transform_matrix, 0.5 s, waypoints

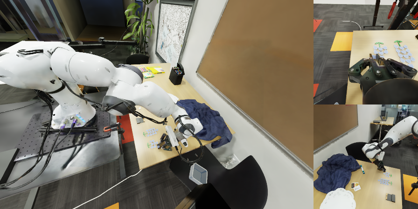R 436 -302 20, -71 6 -70, 9 100 -1, 21. Camera 250 -507 754, 33 61 -73, 92 -37 10
matrix: -0.700 0.092 -0.708 0.436 0.069 0.996 0.061 -0.302 0.711 -0.006 -0.704 0.020; gripper: 0.021

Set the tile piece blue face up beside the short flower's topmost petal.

matrix: -0.704 0.079 -0.706 0.437 0.056 0.997 0.057 -0.303 0.708 0.001 -0.706 0.020; gripper: 0.034
